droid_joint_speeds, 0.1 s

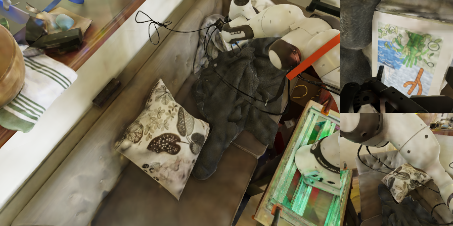R joints -29 78 -19 -58 1 152 80, 599 -565 202, 7 -39 -92, 93 -31 20, 87. Camera 340 496 1188, 25 -37 -89, -83 -55 0

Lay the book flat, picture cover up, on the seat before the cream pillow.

[0.06, -0.16, -0.04, -0.17, 0.00, -0.17, -0.01, 0.00]
